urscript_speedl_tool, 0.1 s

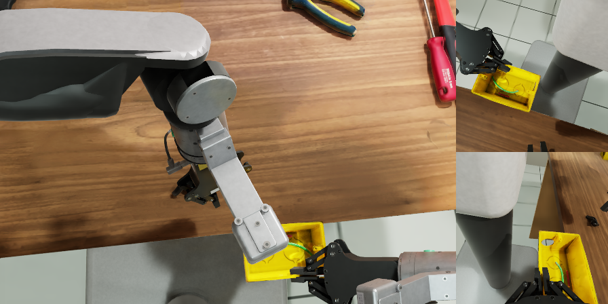R 148 804 -29, -84 54 -1, -9 -14 99, 2. L 40 759 73, 17 93 -32, -89 0 -46, 10. Camera 845, 6 98 17, 100 -7 0

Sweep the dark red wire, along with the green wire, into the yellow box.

speedl(in_tool([0.039, 0.040, -0.030, 0.00, 0.00, 0.00]), a=5) # right
rq_move(255) # right
speedl(in_tool([-0.055, 0.067, -0.045, 0.03, 0.27, -0.21]), a=5) # left
rq_move(218) # left
